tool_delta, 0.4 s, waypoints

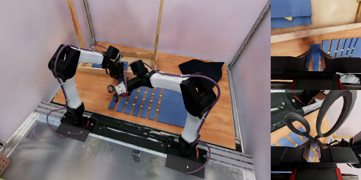R -103 665 552, -87 49 -6, -43 -69 58, 26. L -101 765 742, 38 84 39, 92 -30 -25, 35. Camera 810, 0 77 64, 100 0 0

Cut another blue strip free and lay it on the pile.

R492509498499499499474 L498500500500499500484
